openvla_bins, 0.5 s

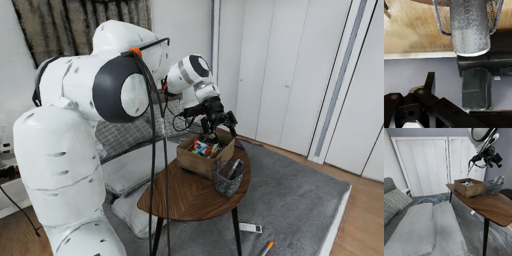R 129 47 715, 35 92 -16, 81 -22 54, 88. Camera 590, -3 -90 -44

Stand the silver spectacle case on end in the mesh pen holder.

done
